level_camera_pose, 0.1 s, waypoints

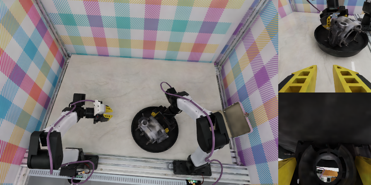R 130 932 309, -45 85 -26, 62 10 -78, 92. L -145 868 341, 93 35 11, 12 -1 -99, 23. Camera 1000, 1 88 48, 100 -1 0
R533733327455585474562510422092 L464717335593535511512499401023

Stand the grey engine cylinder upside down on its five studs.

R533733327454585474562509422055 L464717335593536510511499401024
